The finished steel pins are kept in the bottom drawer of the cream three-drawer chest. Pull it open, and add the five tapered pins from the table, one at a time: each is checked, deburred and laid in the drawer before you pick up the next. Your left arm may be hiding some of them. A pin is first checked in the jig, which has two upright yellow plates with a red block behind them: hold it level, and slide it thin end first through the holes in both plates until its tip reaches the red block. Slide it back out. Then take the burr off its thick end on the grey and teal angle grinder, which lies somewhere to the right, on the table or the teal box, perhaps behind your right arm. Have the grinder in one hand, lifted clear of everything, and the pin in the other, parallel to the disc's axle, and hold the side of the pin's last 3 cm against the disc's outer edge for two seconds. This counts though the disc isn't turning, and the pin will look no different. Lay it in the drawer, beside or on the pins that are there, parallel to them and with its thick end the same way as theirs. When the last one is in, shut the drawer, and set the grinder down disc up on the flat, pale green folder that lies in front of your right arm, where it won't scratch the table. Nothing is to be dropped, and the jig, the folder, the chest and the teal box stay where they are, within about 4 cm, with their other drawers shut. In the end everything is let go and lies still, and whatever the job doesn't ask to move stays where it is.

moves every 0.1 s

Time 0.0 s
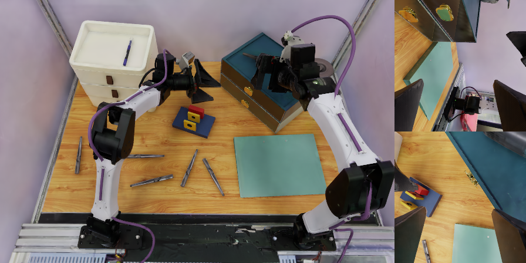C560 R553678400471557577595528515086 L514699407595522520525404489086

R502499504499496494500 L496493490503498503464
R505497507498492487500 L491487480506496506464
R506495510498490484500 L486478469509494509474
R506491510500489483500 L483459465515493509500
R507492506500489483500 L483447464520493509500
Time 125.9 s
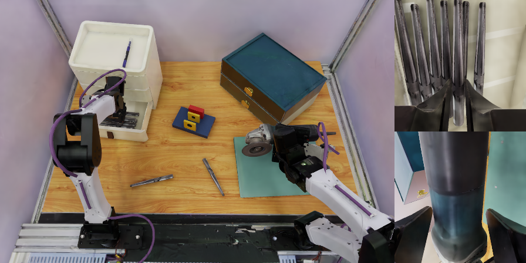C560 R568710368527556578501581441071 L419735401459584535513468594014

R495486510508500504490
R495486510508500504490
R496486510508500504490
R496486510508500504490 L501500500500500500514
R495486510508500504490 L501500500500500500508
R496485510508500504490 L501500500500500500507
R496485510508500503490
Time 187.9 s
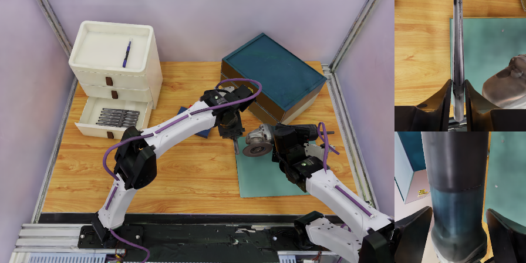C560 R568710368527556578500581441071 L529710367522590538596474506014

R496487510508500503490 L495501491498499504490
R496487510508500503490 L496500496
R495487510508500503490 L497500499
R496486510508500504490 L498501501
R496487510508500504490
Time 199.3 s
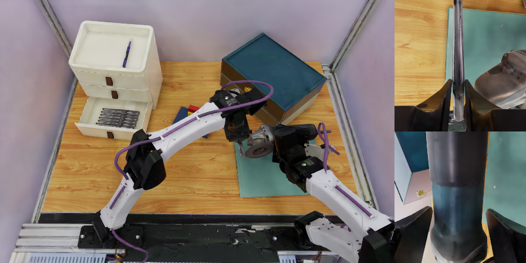C560 R569710368527557578501581441071 L533708364516591538596477514014

R495485511508500504490 L503501499
R495485511508500504490 L503500500
R495485511508500504490 L503500500
R495485511508500504490 L503500500
R495485511508500504490 L503500500
R495485511508500504490 L502500500
R494485511508500504490 L502500500
R494485511508500504490 L502500500
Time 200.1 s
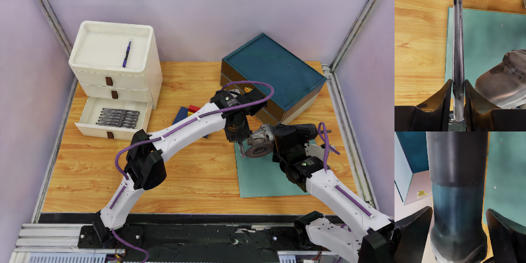C560 R569710368528557578500581441071 L533708364516591538596477514014

R494485511508500504490 L502500500
R495485510508500504490 L502500500
R495485510508500504490 L502500500
R495486510508500504490
R495486510508500504490
R495486510508500504490
R495486510508500504490
R495486510508500504490
R495486510508500504490
R495486510508500504490
R495486510508500503490
R494486510508499503490
R494486510508499503490
R494486510508499503490
R494486510508499503490
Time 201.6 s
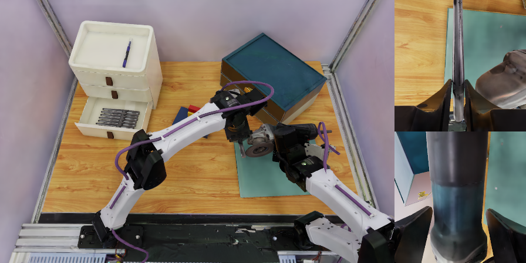C560 R569710368528556578500581441071 L533708364516591538596477514014

R494486510508499504490
R494486510508499504490
R494486510508499504490
R494486510508499504490 L492499499
R494486510508499504490 L485499498
R494486510508499504490 L470496501500496499490
R495486510508499503490 L453484504502492500490
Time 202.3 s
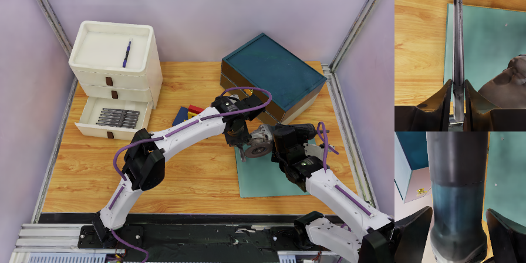C560 R568710368525557578500581441071 L533714362518592536596475515014

R499485510508501502490 L444474509503490501490
R501485511509502502490 L438471515503486502490
R501485511509502501490 L435477520502484504490
R501485511509502501490 L430487518501483507490
R501485511509502502490 L439494511500487509490
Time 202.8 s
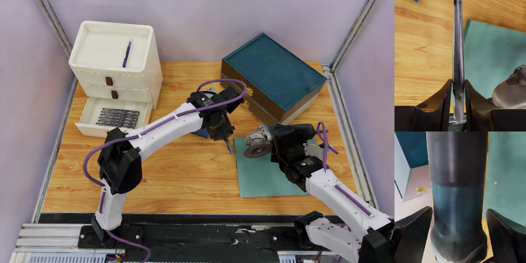C560 R567710368525557578500581441071 L519708367517590541590469529014

R501485511509502502490 L438494509500486509490
R500485510508502502490 L437490510500485508490
R499485510508502502490 L430489511500483508490
R499485510508501502490 L439489508500486509490
R499485510508501502490 L435490510500485509490
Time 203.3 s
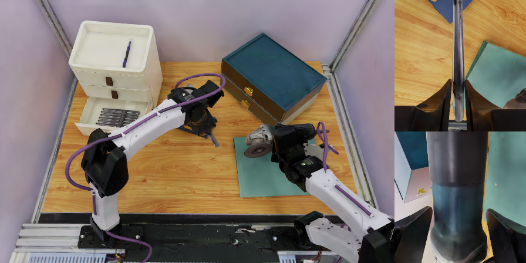C560 R568710368526557578500581441071 L505706372511589544584468544014

R497485510508501502490 L435492508499485510490
R497485510508500503490 L429495505498484510490
R497485510508500503490 L438495502498487510490
R496486510508500503490 L434495503497486510490
R495486510508500503490 L433496502497486510490
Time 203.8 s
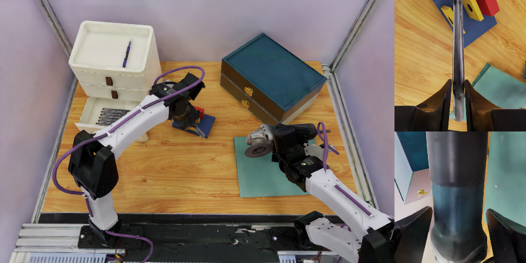C560 R568710368527557578500581441071 L492704377504589546575467557014

R495486510508500503490 L428498502496484510490
R495486510508500503490 L438499497496487511490
R496486510508500503490 L437498499496486510490
R495486510508500503490 L436500497496486510490
R495486510508500504490 L430502497495484510490
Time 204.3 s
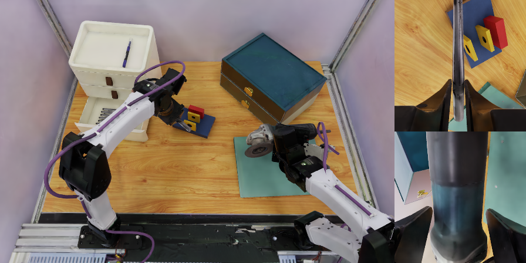C560 R568710368527556578500581441071 L478704381497589545565467569014

R495486510508499504490 L439501495495487510490
R496486510508500504490 L438500497496486510490
R495486510508499504490 L438502496496486509490
R494486510508499504490 L434504495495485509490
R494486510508499504490 L442503493495487509490
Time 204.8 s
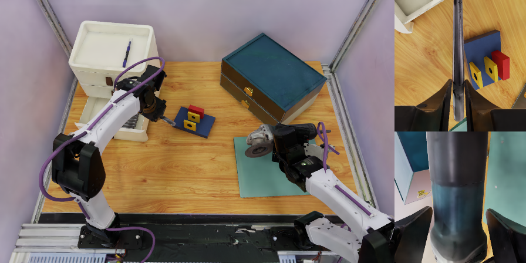C560 R569710368528556578500581441071 L462706386488589544552468579014

R494486510508499504490 L441503494495487509490
R494486510508499504490 L441504494495486508490
R494486510508499504490 L437506494494485508490
R494486510508499504490 L444504492494487508490
R494486510508499504490 L443505492493486508490
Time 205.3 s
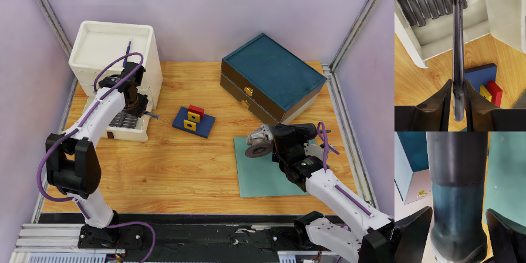C560 R569710368528556578501581441071 L447707391481588543538466586014

R494486510508499504490 L443508491493486508490
R494486510508500504490 L439511492492485507490
R494486510508500504490 L446512490491487507490
R495486510508500504490 L445516491490487507490
R496486510508500504490 L447520491489487507490
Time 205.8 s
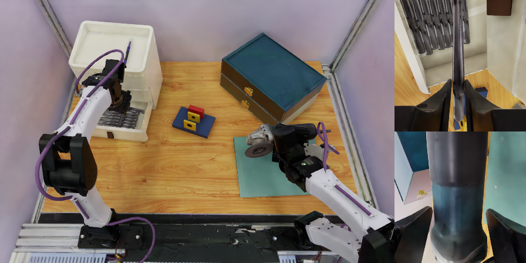C560 R569710368528556578501581441071 L433708394475588541524465590014

R495486510508500504490 L446521494489486507490
R495486510508500504490 L452529497490487507490
R495485510508500504490 L459535501491490507490
R495485511508500504490 L471529500492493506490
R495485511508500504490 L479532497492496506490
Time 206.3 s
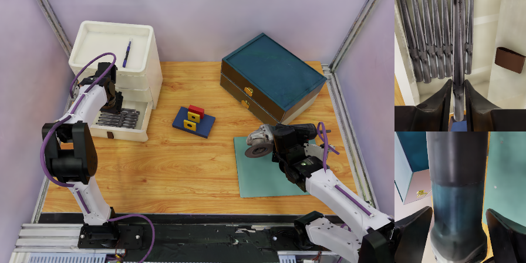C560 R569710368528556578501581441071 L423718400470588536513466593014

R495485511508500504490 L481533491492497506490
R495485511508500504490 L482534488491498506490
R495485510508500504490 L481531484490498506490
R495485510508500504490 L482528484489498506490
R495485511508500504490 L482525483490498506490
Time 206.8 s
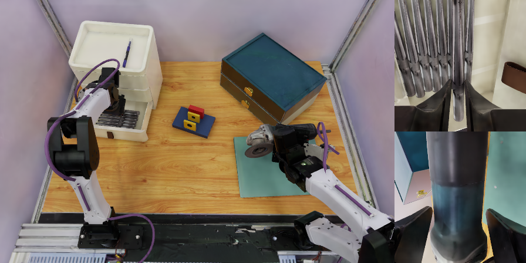C560 R569710368527556578501581441071 L423725403470588538512464593014

R495485511508500504490 L482524481490498506490
R495485510508500504490 L482524479489498506490
R495485510508500504490 L482524478488498506490
R495485511508500504490 L482522479488498506490
R496485511508500504490 L482522479488498507490
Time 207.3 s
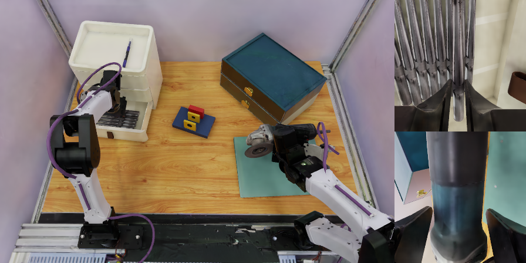C560 R568710368527557578500581441071 L423730404470587538512463592014

R495485510508500503490 L482522478488498507490
R495485510508500503490 L482520477488498507490
R496485510508500503490 L482517476488498506490
R497485511508500503490 L482514476488499506490
R497485511508500503490 L482513476488499506490
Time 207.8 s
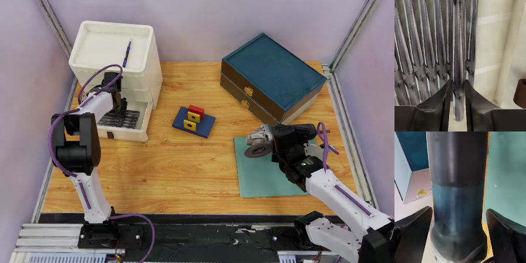C560 R568710368527557578500581441071 L423732404470587539512463592014

R496485510508500503490 L482513475488499506490
R496485510508500503490 L482513475487499506490
R496485510508500503490 L485512475488499506490
R496485510508500503490 L488510478489499505490
R496485510508500503490 L492508481491500504490
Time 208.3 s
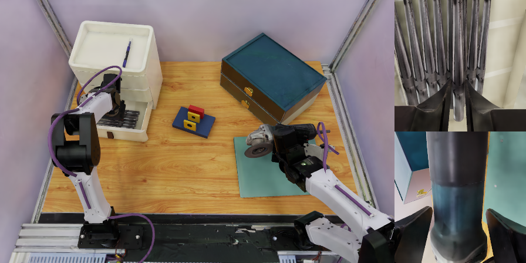C560 R568710368527557578500581441071 L420734401466588534512469594014

R496485510508500503490 L496506486493500502490
R496485510508500503490 L499504490495501500490
R496485510508500503490 L500502494497500500490
R496485510508500503490 L501501498
R496485510508500503490
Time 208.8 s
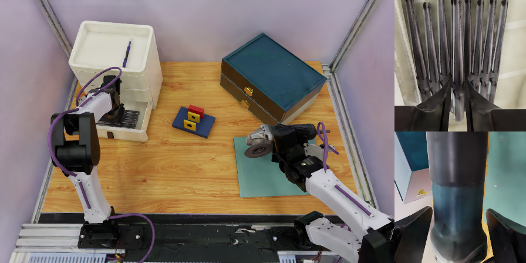C560 R568710368527557578500581441071 L419735398465589529513474596014

R496485510508500503490 L502499501
R496485510508500503490
R496485510508500503490
R496485510508500503490 L500499501500500499514
R496486510508500503490 L500499501500500499508
R496486510508500503490 L500500501500500499507
R496486510508500503490 L502499502
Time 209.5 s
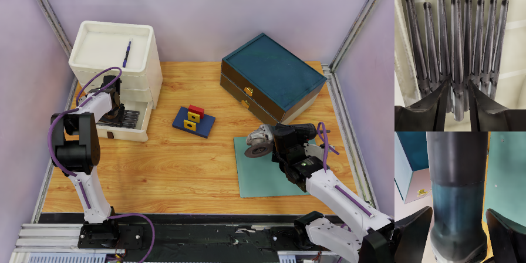C560 R568710368527557578500581441071 L419735398465589529513474596022

R496486510508500503490 L502499502
R496486510508500503490 L502499502
R496486511508500503490 L501499502
R497481507507495498490 L501488501
R497477504507490492490 L501477500
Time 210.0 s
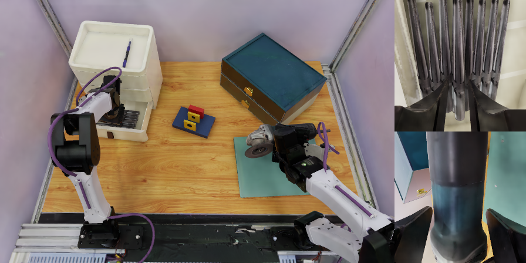C560 R568709368527556579503581441071 L419734397465589528513475596022

R498474501507487489490 L500464496
R497475500506486488490 L500453493
R497481500504486489490 L500447490
R495485498502484487490 L495446483508501498478
R495485497501482485490 L490452477513502496478
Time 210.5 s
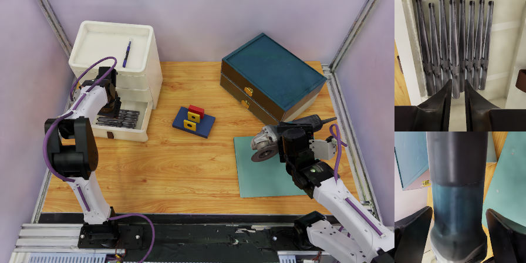C560 R570703365524550583524580445071 L418721395465589529512473596007

R494482495501480484490 L484470470518504493487
R493479496502479484490 L481486470522506491500
R492477497502478483490 L482497478526508490500
R491475498502478483490 L485497486530509490500
R490473500503477483490 L486492493534511490500
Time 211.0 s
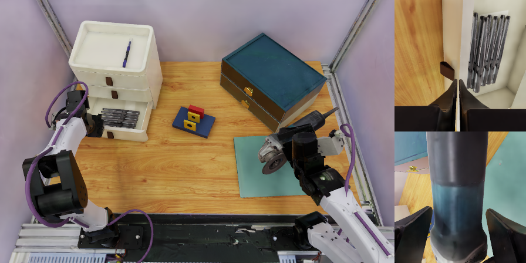C560 R572702360519550585551569448071 L409721379475585546507454589000

R489470501504476484490 L487487496536512491500
R489465503505475484490 L490492500536512492500
R488461504507475485490 L494498503534512494500
R487459506508475485490 L501510509531513495500
R486460507508475486490 L505516513530512497500
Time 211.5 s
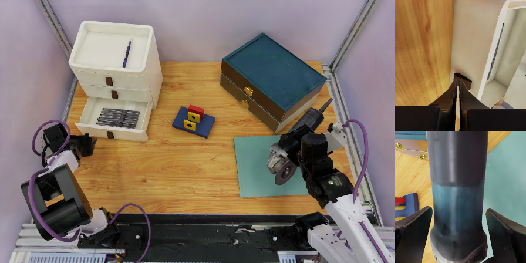C560 R574701356513552585572554456071 L402727372485572568501432573000

R485464509508478490490 L506509516525511500500
R486467509507478489490 L507504521522509501500
R487468508507477488490 L505493529521507503500
R488468507507475486490 L504488538518506504500
R488467507507473485490 L507489540513504502500
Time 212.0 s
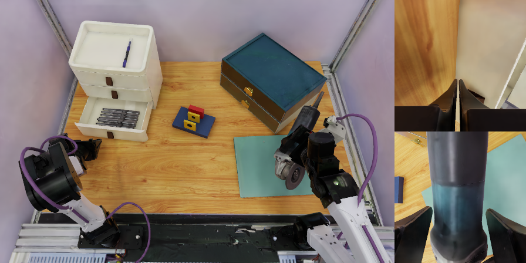C560 R575699353506554584588537470071 L403738377492562578502422562000

R488466508508473485490 L510483549512504502500
R487467509508473485490 L506477558512502503500
R485469510509476489490 L502479549511501504500
R485471510508476489490 L503478551510500504500
R486472510508475488490 L503478552510500503500
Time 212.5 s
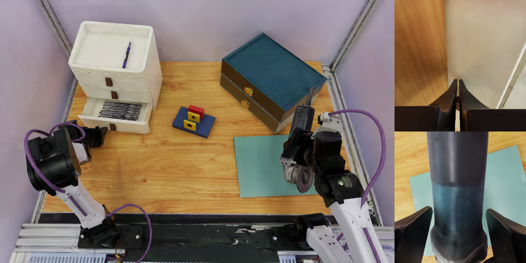C560 R577699351500556583597520486071 L406738392495560580504420560000

R487472511508477490490 L503481545509500502500
R488472512508476489490 L504482547508500502500
R487474512508475488490 L505486546506500502500
R486475513508477490490 L506489539505500501500
R486478513507475489490 L507492535504500501500
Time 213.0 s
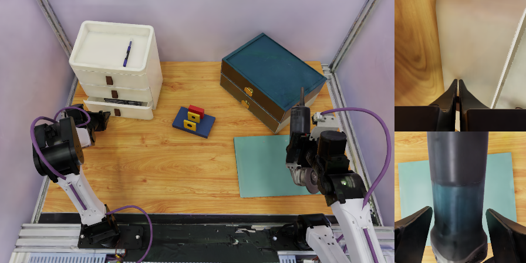C560 R578699350496558581600506500071 L407736408494556583506418556000

R486481513506474487490 L507492530504500501500
R488484513505472485490 L506493528503500500500
R488487514505470483490 L506493526503501500500
R488490515505469483490 L506492519
R488492516505469483490 L506492515503501501500
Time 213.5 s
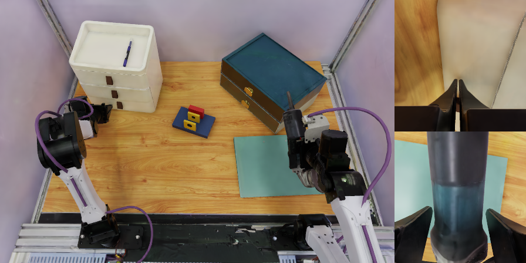C560 R580701349492563577597488520071 L407736416493556583505417556000

R487495517504468483490 L506492511503501501500
R487499517504468483490 L506493508503501501500
R487504517503468482490 L506492508504501500500
R487508517502468483490 L506491508504501500500
R487514517501468483490 L506490508505502500500
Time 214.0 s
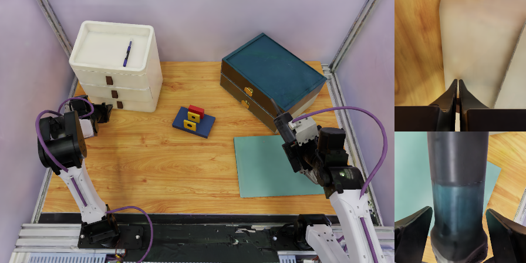C560 R581704350488567573586470542071 L407736416493557582505418557000

R487519517501468483490 L506490508505502501500
R487523517500468483490 L506490508505502501500
R487525517501468483490 L505490508505502501500
R487522518501469484490 L505490508504502501500
R486519519502470486490 L505491508504502501500
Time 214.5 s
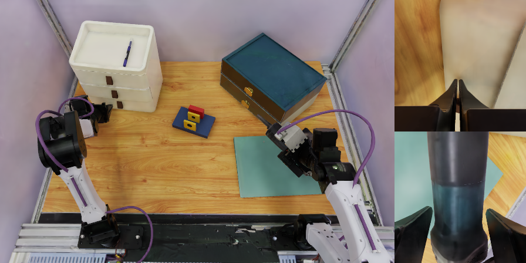C560 R582713351488575565567458561071 L407736416493557582505418557000

R486514519503472488490 L505490508504501501500
R485509517504477492490 L505490508505501501500
R486508516504479494490 L505490508505502501500
R485509514503480495490 L505490508505502501500
R486511513502480494490 L505490508505502501500
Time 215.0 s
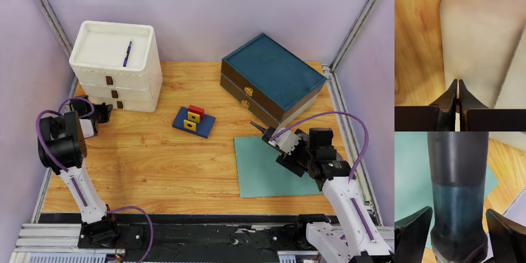C560 R582716353487576564553451569071 L407736416492557582505418558000

R486513512501480494490 L504490508505502501500
R486514511500480494490 L504490508505502501500
R486512510500482495490 L504490508505501501500
R486509510501484497490 L504490508505501501500
R487506509502486499490 L504490508505501501500
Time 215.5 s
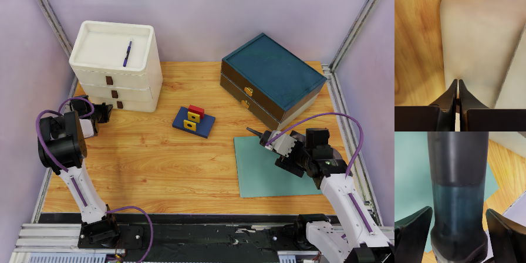C560 R582719354487578561545450574071 L407736416492557582505418558000

R487505509502487500490 L504490508505502501500
R487505509502488500490 L504490508505502501500
R487506508501488501490 L504490507505502501500
R488505507501489501490 L504490508505501501500
R489502507502491502490 L504490508505501501500
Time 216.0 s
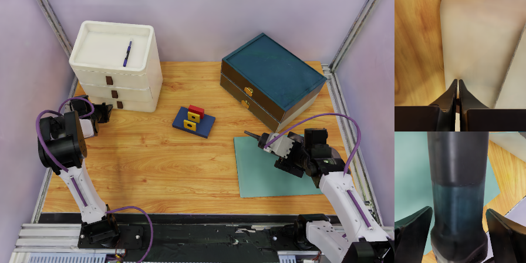C560 R581722354485580558539451578071 L407736416492557582505418558000

R491497508504493502490 L504490508505501501500
R493494509505496502490 L504490508505502501500
R496492509505498501490 L504490507505502501500
R498493509505500501490 L504490508505502501500
R499493508504500501490 L504490508505501501500
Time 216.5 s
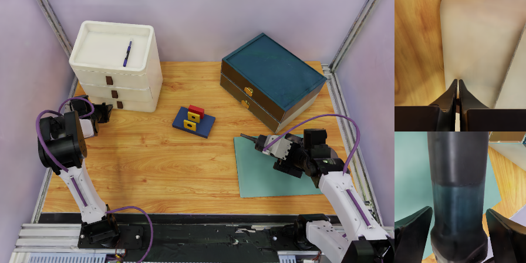C560 R579722354480579558536451580071 L407736416492557582505418558000

R500493508504501501490 L504490508505501501500
R500493508504501501490 L504490508505501501500
R500493508504501500490 L504490508505502501500
R500493508504501500490 L504490508505502501500
R500502508504501500490 L503487498505502501500
R501510508504501500490 L501484488505501501500
R501517508504501500490 L500478475505501501540
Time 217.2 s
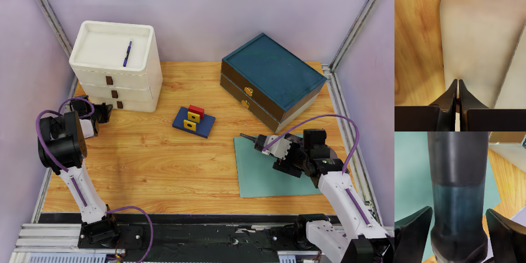C560 R579723355480579558536450579071 L407736416492557582505418557003

R501521506504501500490 L498471463504501500540
R501518505503501500490 L496469463503501500540
R501513506504501500490 L493465463503501501540
R500508509506501500490 L491473461501501501540
R500506511507501500490 L494483457497501500530
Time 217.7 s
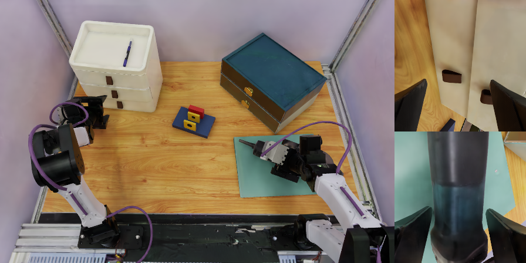C560 R579731354480580557535452580071 L407723406492550586506414551079

R500503510506501500490 L497492465496502500508
R501503508505501500490 L498496469495502499500
R501503507504501500490 L499500470495502499500
R501503506504501500490 L499502468495502499500
R501504505503501500490 L498500470496501499500
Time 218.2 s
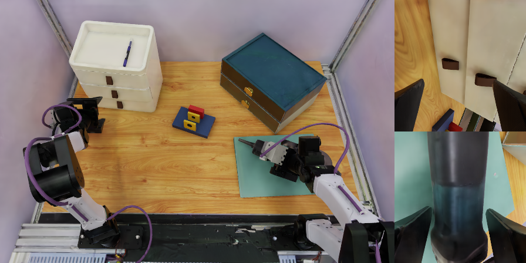C560 R579733355480578559535450579071 L406718400492551586506414551084

R501504504503501500490 L499499474496501500500
R501504503 L500502478496501500500
R501506501 L500504478496501500500
R501508500 L500505477496501499500
R502510499500501500490 L499505476496501499500
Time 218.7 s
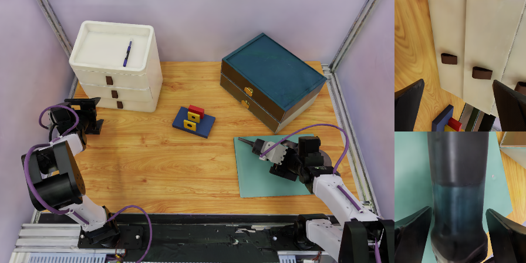C560 R579733356480577560535448578071 L406715398492551586506414551084

R502511498 L499503477496501499500
R502510497 L499504479496501500500
R502510495 L500507481496501500500
R502510495 L501509483496501500500
R502510495 L500510484496501499500
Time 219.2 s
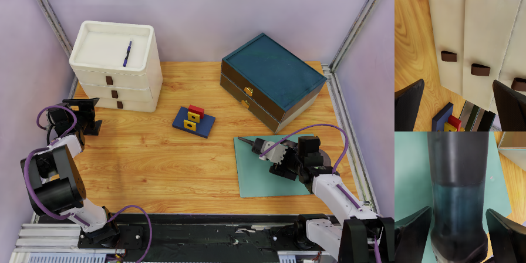C560 R579733357479576561535448577071 L406714396492551586506414551084

R502510494 L500509484497501499500
R502510494 L500509484497501500500
R502509494 L500507487
R502509493497502500490 L501503493
R502509493496501500490 L501500498
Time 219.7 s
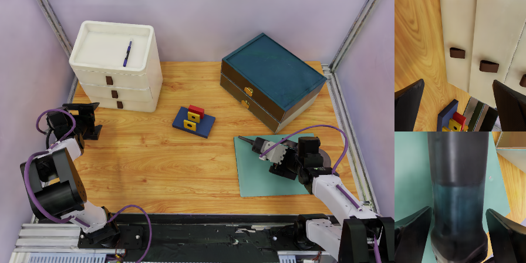C560 R579734358480575563535446576071 L406716392493553584506416554084

R502509492496501500490
R501509492495501500490
R501509492495501500490
R501508492495501500490
R501508492495501500490
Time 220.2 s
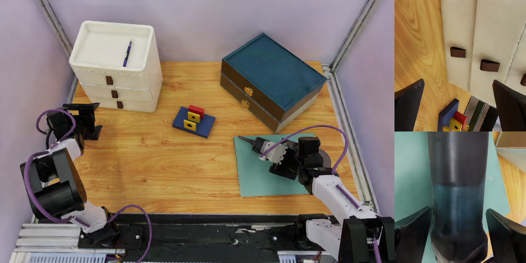C560 R579734358480575563535445576071 L406716392494553584507416554084

R501507493496501500516
R501505495497500500516
R501503497498500500515
R501505494496500500500
R500504494496499500500
